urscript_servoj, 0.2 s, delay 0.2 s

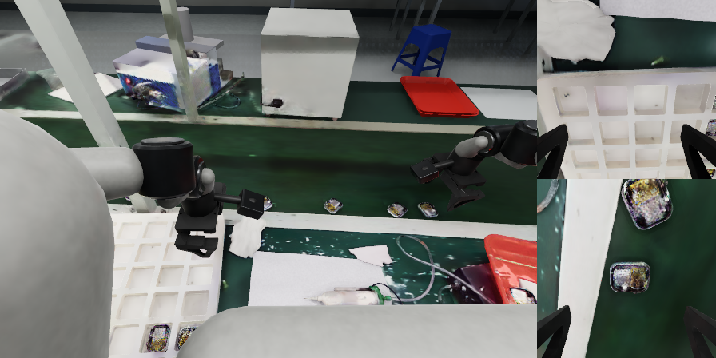R joints -18 67 -18 -103 -24 1 -81, 494 -371 76, 0 1 -100, 98 17 0, 89. L joints -54 73 -74 -142 -8 58 -58, 348 176 132, 0 0 -100, -100 2 0, 89. Torso joints 600. Base. Camera 63 60 580, 69 0 -72, -1 -100 0
servoj([-0.3122, 1.1713, -0.3132, -1.8041, -0.4165, 0.0196, -1.4063]) # right
rq_move(2) # right
servoj([-0.9414, 1.2725, -1.2953, -2.4821, -0.1334, 1.0108, -1.0200]) # left
rq_move(2) # left
set_torso([0.600])
set_base([0.000, 0.000, 0.0000])

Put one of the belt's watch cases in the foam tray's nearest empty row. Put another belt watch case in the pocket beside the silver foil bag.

servoj([-0.3341, 1.1624, -0.3418, -1.7900, -0.4237, 0.0293, -1.3928]) # right
